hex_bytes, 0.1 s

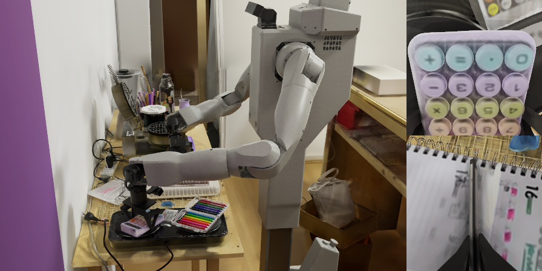R -101 812 1811, 18 76 -62, -96 0 -28, 9. L -218 840 1394, 5 100 7, 81 0 -59, 89. Camera 912, 0 34 94, 100 0 0

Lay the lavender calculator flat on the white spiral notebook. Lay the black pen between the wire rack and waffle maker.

80080080080C808801FFF809800808800800800011
